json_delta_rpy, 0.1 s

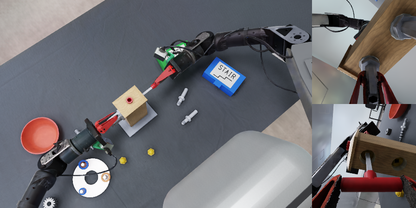R 442 -124 173, -1 100 -1, 23 -1 -97, 63. L 443 61 177, 2 -100 1, 81 1 -58, 13. Camera 222 61 919, 21 -17 -96, -63 -77 0

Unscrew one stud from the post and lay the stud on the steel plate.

{"right": {"position": {"x": -0.3, "y": 0.0, "z": 0.7}, "rotation": {"roll": -0.1, "pitch": -11.2, "yaw": 0.1}, "grip": 0.48}, "left": {"position": {"x": 0.2, "y": 0.6, "z": -0.1}, "rotation": {"roll": -0.3, "pitch": 11.7, "yaw": -0.1}, "grip": 0.00}}
